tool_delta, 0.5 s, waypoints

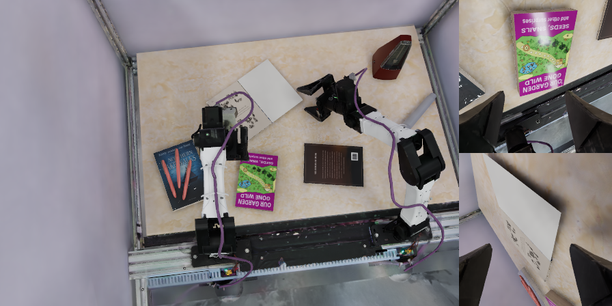R 275 1302 562, -51 63 59, 39 78 -49, 89. L 20 1197 319, 36 91 21, 93 -36 -7, 73. Camera 1370, 0 96 27, 100 0 0

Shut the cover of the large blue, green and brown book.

R500487506505504502501 L490503496497498502499
